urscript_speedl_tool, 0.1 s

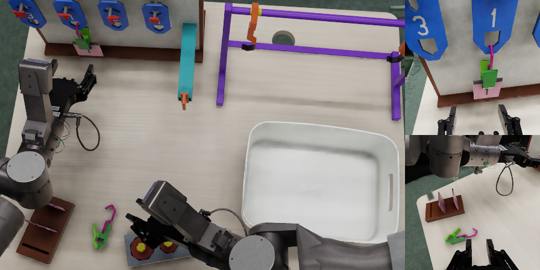R -110 858 118, -75 55 37, 52 14 85, 23. L -252 890 397, 13 38 92, 99 1 -15, 64. Camera 975, 0 96 28, 100 0 0

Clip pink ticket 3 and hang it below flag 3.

speedl(in_tool([-0.002, -0.054, 0.124, 0.08, -0.03, -0.16]), a=5) # right
rq_move(174) # right
speedl(in_tool([-0.023, -0.038, 0.017, -0.04, -0.09, 0.09]), a=5) # left
rq_move(21) # left
